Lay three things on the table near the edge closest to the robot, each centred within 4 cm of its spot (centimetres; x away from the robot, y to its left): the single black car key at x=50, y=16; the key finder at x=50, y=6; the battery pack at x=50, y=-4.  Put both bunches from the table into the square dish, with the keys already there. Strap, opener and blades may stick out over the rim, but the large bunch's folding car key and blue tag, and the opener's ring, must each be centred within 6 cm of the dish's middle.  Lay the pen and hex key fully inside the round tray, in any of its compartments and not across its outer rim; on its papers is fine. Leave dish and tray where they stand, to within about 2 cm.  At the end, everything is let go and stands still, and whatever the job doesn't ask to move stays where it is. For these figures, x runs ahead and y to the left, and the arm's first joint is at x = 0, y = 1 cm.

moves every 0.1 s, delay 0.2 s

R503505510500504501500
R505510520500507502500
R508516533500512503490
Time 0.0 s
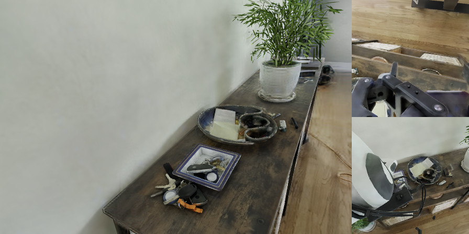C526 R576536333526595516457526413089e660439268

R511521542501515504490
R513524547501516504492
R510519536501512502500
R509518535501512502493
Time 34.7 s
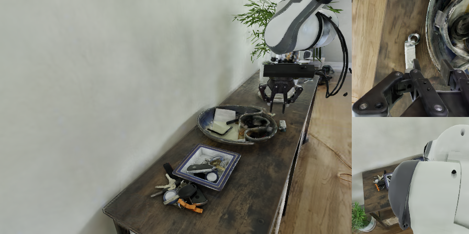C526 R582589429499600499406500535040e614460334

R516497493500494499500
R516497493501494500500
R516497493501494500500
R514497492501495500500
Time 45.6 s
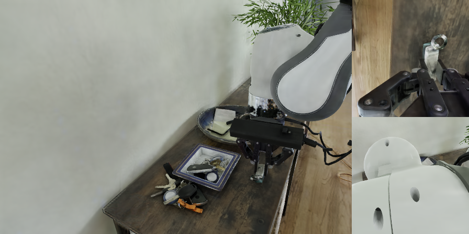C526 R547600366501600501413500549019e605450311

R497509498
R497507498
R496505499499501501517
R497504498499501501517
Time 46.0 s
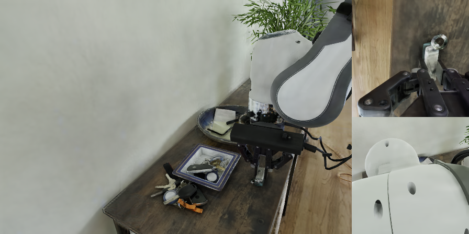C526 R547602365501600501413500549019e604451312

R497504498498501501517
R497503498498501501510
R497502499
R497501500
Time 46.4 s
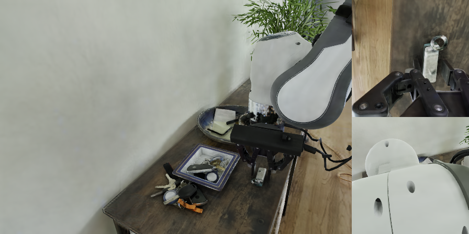C526 R547603365501600501413500549036e604451313

R498500501
R499500502
hold
hold
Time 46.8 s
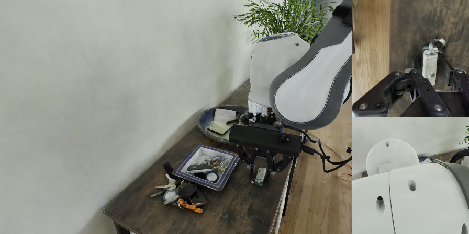C526 R547603365500600500414500550036e603452313

hold
hold
hold
hold
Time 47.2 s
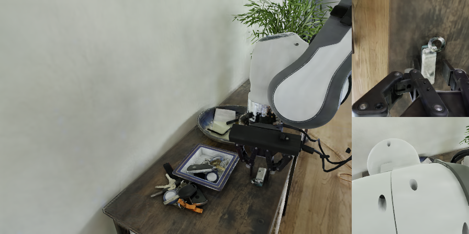C526 R546603365499600500413500550036e604452313

hold
R500486500
R499473500
R489463509499501497500
R480456516497502494500
R472463524496503492500
R468474529496504490500
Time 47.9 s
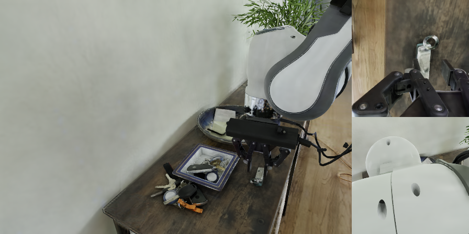C526 R544598367500600499413500549036e604451313

R468487531497504489500
R468497533497504488500
R470503533497504488500
R473505531498504489500
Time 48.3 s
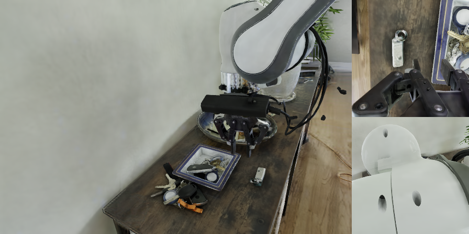C526 R533588374506600492414509551036e602454315

R477504528499503490500
R484503522500503491500
R487501518500503492505
R490500516501503493505
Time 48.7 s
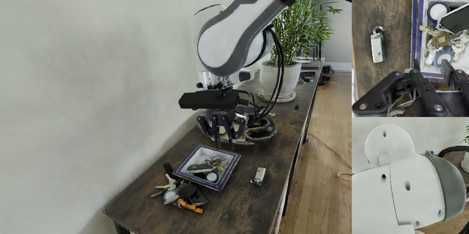C526 R525589380512599488416517552036e595462320

R492498515501503493500
R494498513501503493500
R495498513501503494500
R496499512502502494500
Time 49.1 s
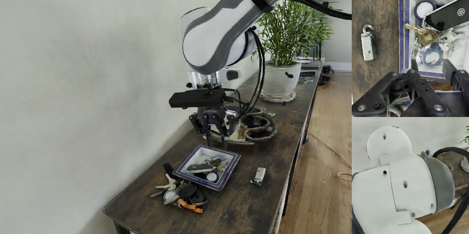C526 R521589383515598486417520552041e591467322

R496499512502502494500
R498499510502503494500
R500499509502503495500
R503499507502502495500
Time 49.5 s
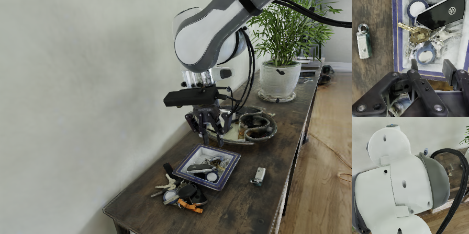C526 R519588385516597485417522552041e589470324

R504499506502502495500
R505499505502502495500
R505499505503502496500
R504499504503502496500
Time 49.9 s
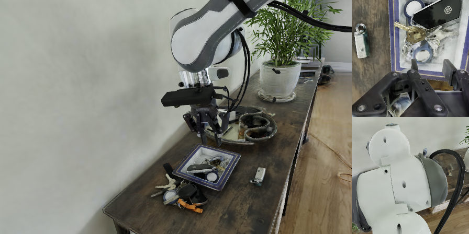C526 R518589386517597484418523552041e588471324

R503499502502501497500
hold
hold
hold
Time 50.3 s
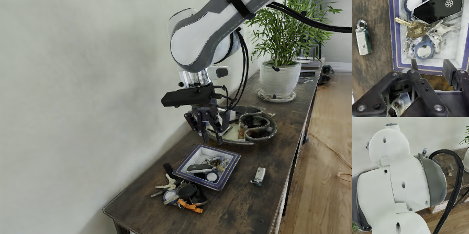C526 R519588387520597486419524554041e588472324

hold
hold
hold
hold
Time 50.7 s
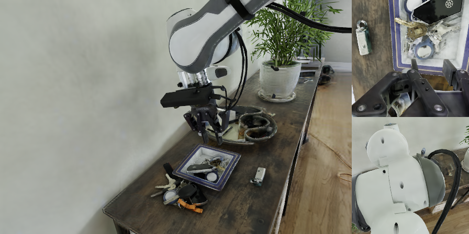C526 R519588387521597486420525554041e587472324

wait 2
R503508497
R506516495
R508522494
R508524495
R505522496
R503519498
R501513499501500503500
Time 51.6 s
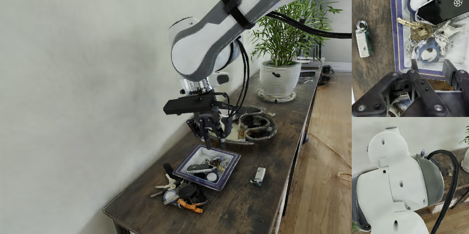C526 R522594385523596485420527554041e586474325

R500511499501500503500
R499510499501500503500
R499508499501500503500
R499509499501500503500
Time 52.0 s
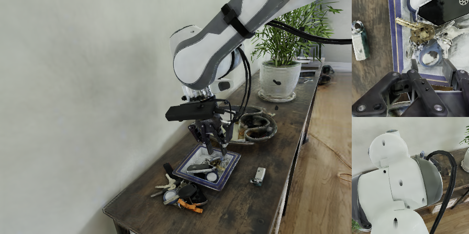C526 R522597385523596485420527554041e586475325

R499510499501500503500
R499511499501500503500
R499512499501500503500
R499510499501500503500
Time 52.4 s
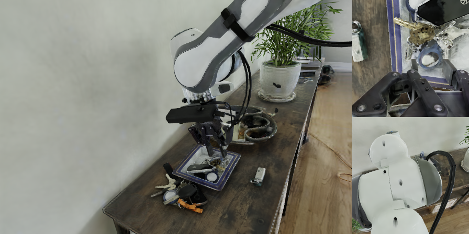C526 R522599385523596486420527554041e585475325

R499507499501500503500
R498504499501500503500
R498503499501500503500
R498503499501500503500
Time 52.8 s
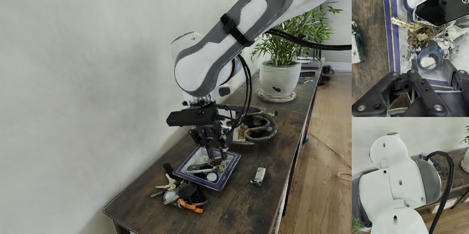C526 R522601385523596486420527554041e585476325

R499503498
R500501497
R501501496
R501501496
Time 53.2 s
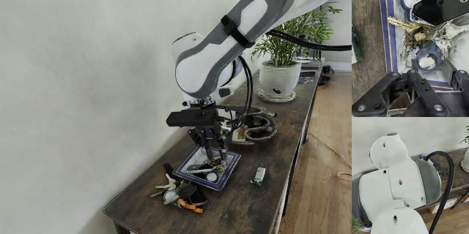C526 R522601386521597487420525554041e585476325

R501500496
R501500497
R501500497
R501500497
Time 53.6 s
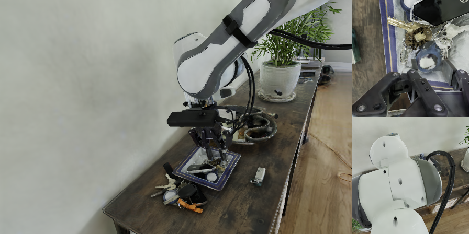C526 R522602386520597488420524554041e585475325

R501500498
R500500498
hold
R500500499499499500460
R500500499499500500460
R500500499499500500462
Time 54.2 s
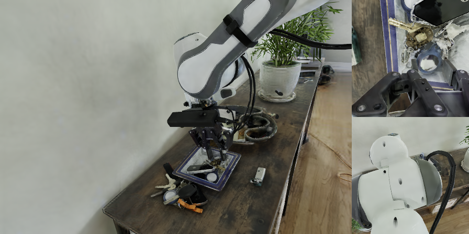C526 R522602385520597487420524555040e586475325

R500500499499500500465
R500499500499500500466
R500499500499500499466
hold
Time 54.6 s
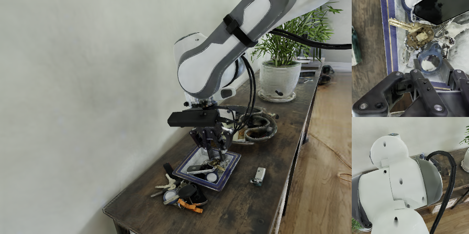C526 R522602385520597487419524554035e586475325

hold
hold
hold
R499494504
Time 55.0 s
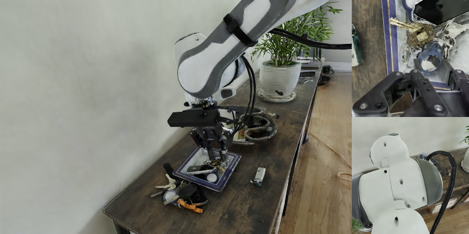C526 R522602385520597486419524554035e586475325

R499488505
R500479512
R502470518
R507464525
